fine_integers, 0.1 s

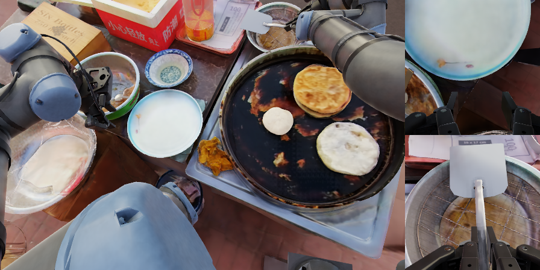R 827 -118 79, 23 62 -74, 96 -27 7, 12. L 342 380 152, 3 -13 -99, -96 -29 1, 51. Camera 77 0 756, 38 16 -91, 18 -98 -9
82744,-11751,7939,-20763,-16129,-8568,1212,34222,38033,15241,24528,-18137,1636,5131

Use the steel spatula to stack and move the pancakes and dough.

82749,-11768,7643,-20817,-16097,-8521,0,34231,38039,15245,24529,-18142,1635,5160
